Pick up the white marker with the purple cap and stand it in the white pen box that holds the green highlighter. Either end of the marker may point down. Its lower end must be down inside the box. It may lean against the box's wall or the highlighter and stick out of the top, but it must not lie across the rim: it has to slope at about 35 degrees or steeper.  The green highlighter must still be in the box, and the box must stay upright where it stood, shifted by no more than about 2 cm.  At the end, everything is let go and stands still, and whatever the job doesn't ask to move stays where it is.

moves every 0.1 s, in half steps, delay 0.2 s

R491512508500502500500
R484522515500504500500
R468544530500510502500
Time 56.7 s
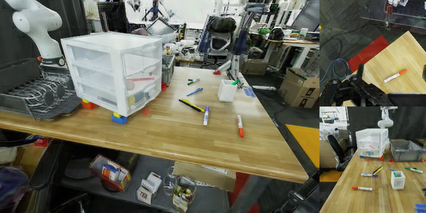C533 R607495353535593492426522436082e646424257

R456560540499514504500
R449570545499518504500
R445574546497520505500
R443572548497524507500
R441568550497526507500
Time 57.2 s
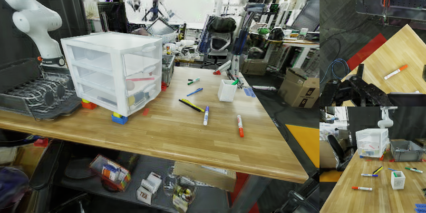C533 R602504358533594490423521440082e643423263

R454548542497522507500
R455548544497524507500
R451552545497526507500
R445560550497530509500
R454548540497524507500
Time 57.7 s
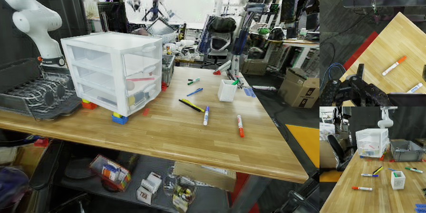C533 R594517365529595485414518452082e636422276

R452552542497526507500
R451556545497530507500
R445562548497534509500
R456550540497526507500
R456554542497528507500
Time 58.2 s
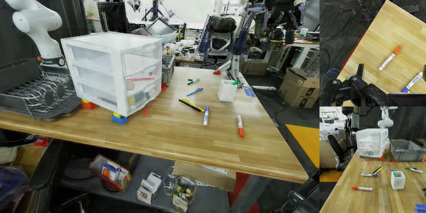C533 R588527371523595480408515464082e631424286

R453558544497532509500
R447564549498536511500
R460548539497528507500
R460554541495528507500
R457558544497532509500
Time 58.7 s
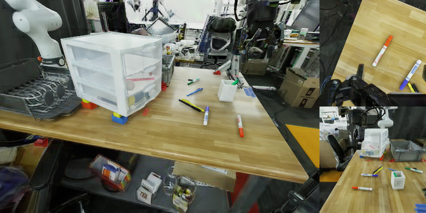C533 R580540378515596476402511482082e625428298

R451566549497536509500
R464550538497528507500
R462554539497528507500
R458560541497530507500
R453568546497534509500
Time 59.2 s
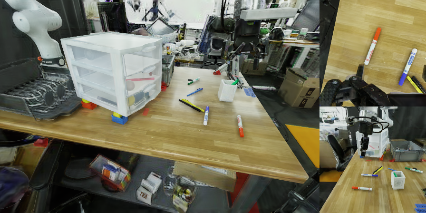C533 R574550383508596473400507497082e622432307

R462556539497526507500
R464562540495526507500
R462562541497526507500
R460564543497528507500
R464560538497526507500
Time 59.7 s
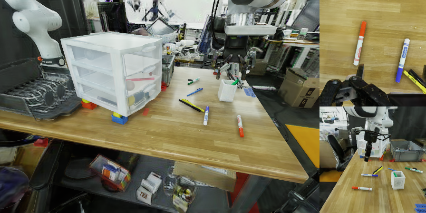C533 R568562389500596471401504513082e618438316

R467552534497520505500
R473542531499516504500
R476532528499514504500
R480526524499512504500
R481520519498510502500
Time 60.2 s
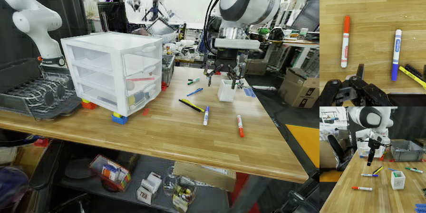C533 R563572393494595471403501524082e615444323

R485518519498510502500
R485518517498510502500
R485518517498510502500
R485518517498508502500
R488512514498508502500
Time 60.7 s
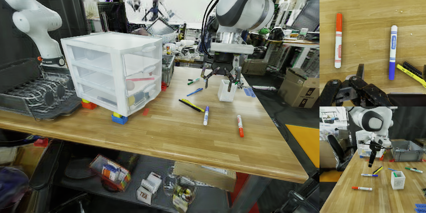C533 R561576395492595471404501528082e613447325

R490508512498506502500
R491504510
R493502507
R493500507
R493500507
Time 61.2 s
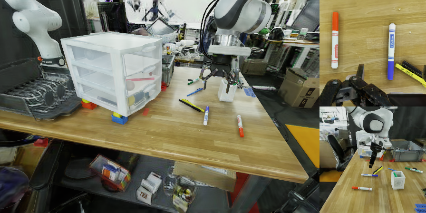C533 R560578396492595471404501529082e613449327

R495500507
R499502504
hold
hold
hold
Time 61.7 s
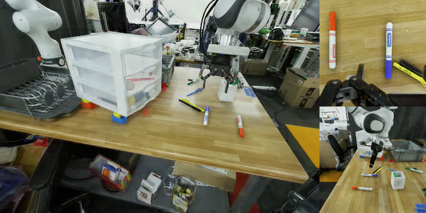C533 R559578397490595471405500531082e613449327

hold
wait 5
R504518512500500500460
R506536525500500500460
R508564535500500500460
R506584539500498500466
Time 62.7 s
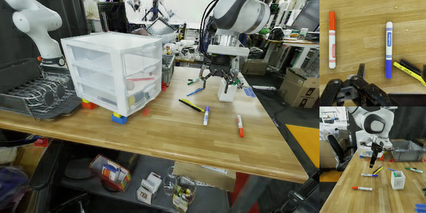C533 R559578398490595470405500531076e612451328

R504586538502498502475
R502584534502496502483
R500572526503496504492
R498560523505496503500
R497546521505496503500
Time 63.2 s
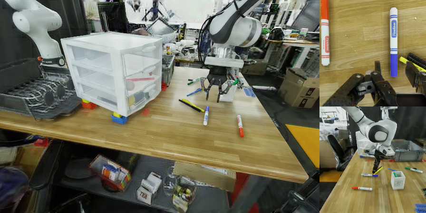C533 R561593402491595469406502533038e610459334

R497536517505496503500
R498530514505496503500
R498528514505496503500
R498526512505496503500
R498522512505496503500
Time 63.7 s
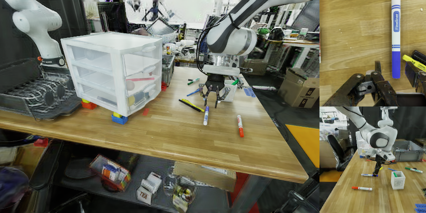C533 R561599403491595469406502533038e609464337

R500522510505496503500
R500522510505496503500
R500520510503496504500
R498516511503494504500
R498512511503496504500
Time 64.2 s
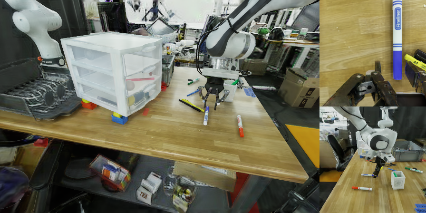C533 R561602403491595469406502533038e609466338

R500510510505496503500
R499508508505496503500
R499506508505496503500
R501506506
R501504504
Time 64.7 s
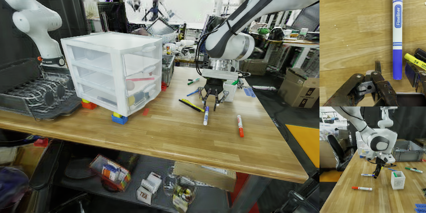C533 R561603404491595470405501532038e608467338

hold
hold
hold
R497498496
R497498496
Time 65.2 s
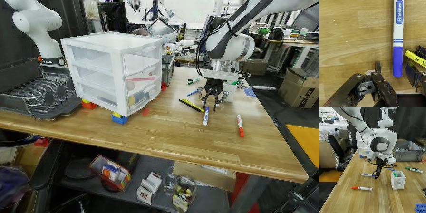C533 R561604405491595471405500531038e608467339

hold
hold
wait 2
R502500498500500500462
R502500498500500500462
R502500498500500500464
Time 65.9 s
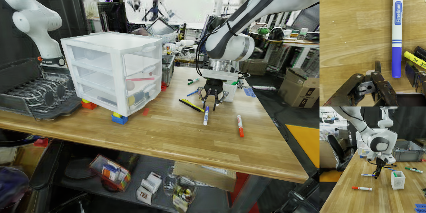C533 R561604405490595471405500531036e609467339

R502500498500500500473
R502500498500500500481
R502500498500500500486
R502498498500500500486
R502498498500500500486
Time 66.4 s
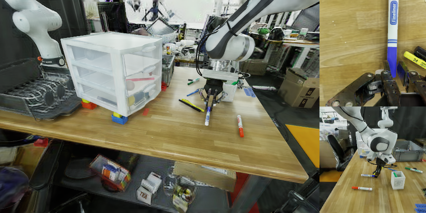C533 R561604405490595471405500531014e609467338

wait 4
R506478499501502496490
R511458502505506493490
R522426511514516486490
R535400518521526478490
R546388521526530471490
R548384519529532469490
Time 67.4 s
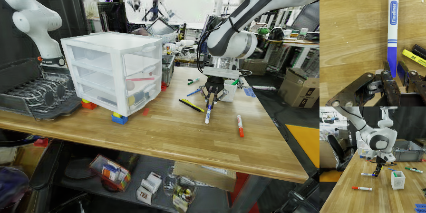C533 R562598406491596475407501537014e609462335

R548392519529532469490
R545398517531534469490
R546406519531534469490
R542410521531534469490
R538414524531534469490
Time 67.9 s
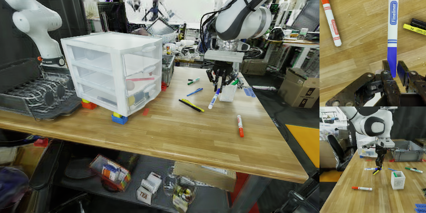C533 R570580410503600491416507554014e608450325

R535416527532534470490
R533418529532536470490
R533420529531536469490
R533422531529536469490
R530422534529536469490
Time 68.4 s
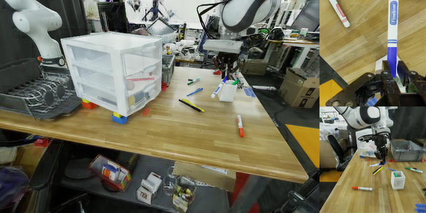C533 R576566415520598508431508572014e606443316

R527422542529536467490
R525422551531536467490
R516436550526528471490
R510452549522520476490
R505468546517516479490
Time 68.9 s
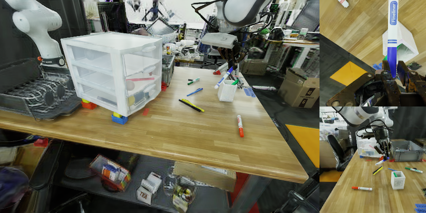C533 R582555419537591517449505586014e604442312

R503474544515512481490
R501474542513512482490
R501472542513510482490
R498472537512508484490
R495474531510506486490
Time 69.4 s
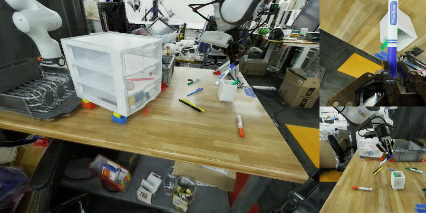C533 R584553423544588519456502590014e601443313

R494476525508504487490
R494476523508504489490
R493476521508502489490
R493476521506502489490
R491480518507502491490
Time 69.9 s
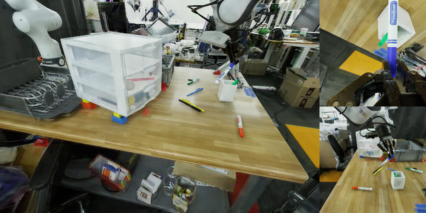C533 R585552425546587520458501591014e600445313

R492486515505502493490
R496492511
R499498506
hold
hold
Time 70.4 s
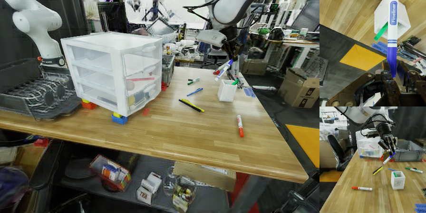C533 R583549427550584522459501591014e598447314

hold
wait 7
R513492506501498496490
R527486516504498489490
R538476524508500476490
R541470530513500466490
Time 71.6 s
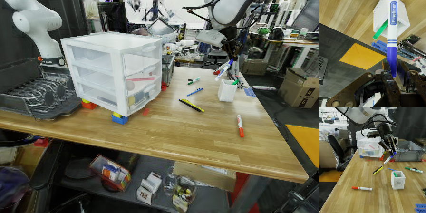C533 R584549428552583523459501591014e597447314

R531472531518500459490
R517478532521500454490
R507488529520500452490
R501494528522498450490
R495506529522498452490
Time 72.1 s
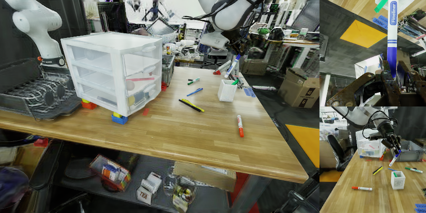C533 R592544431567568528460502591014e594450314

R492514526521498454490
R490512524517498465490
R491512522510498476490
R493510519508498485490
R495510517507500491490
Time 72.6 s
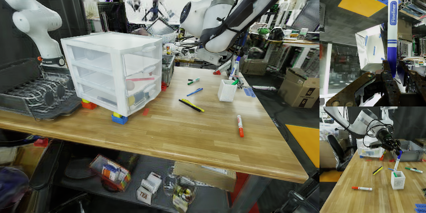C533 R592546433583544535460503591014e583461314

R494512513505500493490
R494512511503498493490
R493510509503498493490
R495506509
R495502509
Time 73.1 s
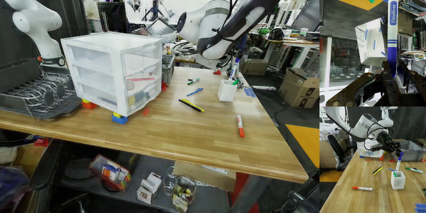C533 R592548434584541535460503592014e581465315

R495500509
R495500507
R495502505
R496502503
hold
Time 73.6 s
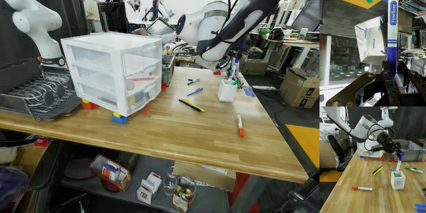C533 R592548435584540536460503592014e580466315

hold
hold
hold
hold
hold
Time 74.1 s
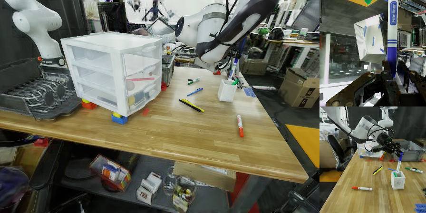C533 R591548435585538537459503591014e579468315

hold
R498514498
R497526496
R495544495
R491558495
R487570494
R485576496
R488562500499500506490
R492562501497500507490
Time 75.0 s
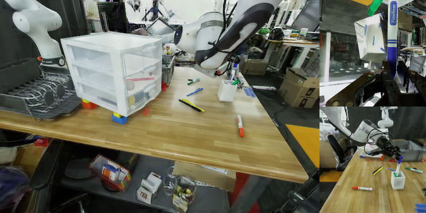C533 R591554434586536537459503591014e578471316

R496564499495502509490
R496564499495502509490
R496558501498502511490
R496552503498502511490
R495548505498502511490
